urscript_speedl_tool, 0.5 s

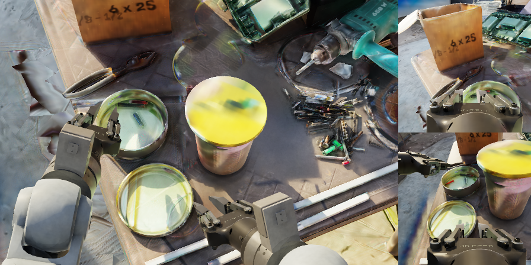R 8 885 358, -43 65 62, 88 17 44, 26. L -159 878 530, 10 51 86, 97 16 -21, 26. Camera 966, 0 88 48, 100 0 0

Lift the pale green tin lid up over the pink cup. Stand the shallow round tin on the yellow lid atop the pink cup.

speedl(in_tool([0.012, 0.005, 0.082, -0.14, -0.07, 0.14]), a=5) # right
rq_move(190) # right
speedl(in_tool([-0.023, -0.023, 0.036, -0.03, -0.10, -0.22]), a=5) # left
rq_move(191) # left
